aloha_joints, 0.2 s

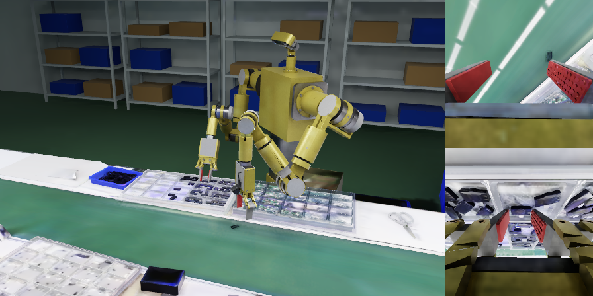R joints -82 96 -149 121 1 -101 6, 397 -80 36, 29 40 -87, -81 59 0, 38. L joints -121 -83 108 -117 -26 143 -33, 408 429 113, 0 -1 -100, -1 -100 1, 83. Camera 958 1672 870, -33 -88 -34, -94 35 0
[-2.114, -1.452, 1.884, -2.043, -0.452, 2.491, -0.580, 1.00, -1.437, 1.676, -2.603, 2.116, 0.011, -1.759, 0.108, 0.45]

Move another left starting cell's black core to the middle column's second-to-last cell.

[-2.114, -1.452, 1.884, -2.043, -0.452, 2.491, -0.580, 1.00, -1.437, 1.676, -2.603, 2.116, 0.011, -1.758, 0.108, 0.33]
